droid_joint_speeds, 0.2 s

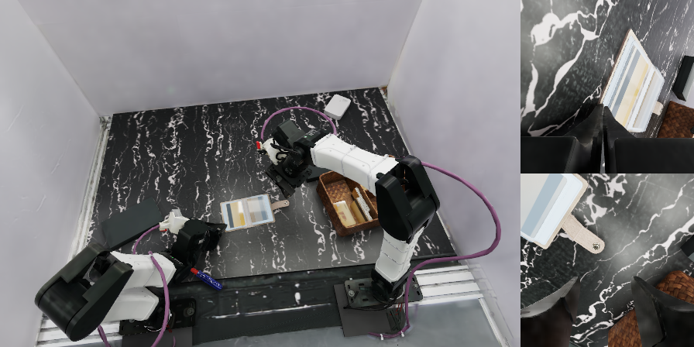R joints 33 103 79 -48 -7 -11, 306 -93 89, 19 26 -95, 71 -70 -5, 51. L joints -40 77 6 35 -17 -86, 237 129 15, 78 -27 -57, 44 -42 80, 0. Camera -143 26 891, 54 -4 -84, -10 -99 -2

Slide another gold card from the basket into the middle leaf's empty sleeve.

[-0.31, -0.12, -0.08, -0.29, -0.27, -0.90, 0.43, 0.00, -0.04, 0.01, -0.04, 0.00, 0.00, 1.00]
